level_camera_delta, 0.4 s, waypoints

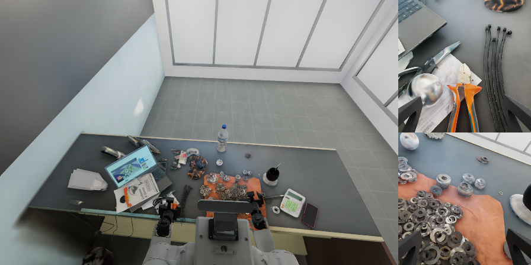R 333 1160 496, 3 39 92, 96 -27 8, 90. L -185 1159 420, 5 65 76, 99 5 -11, 89. Camera 1247, -1 74 68, 100 1 0

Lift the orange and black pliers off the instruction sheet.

R498501499 L490501472489499495500
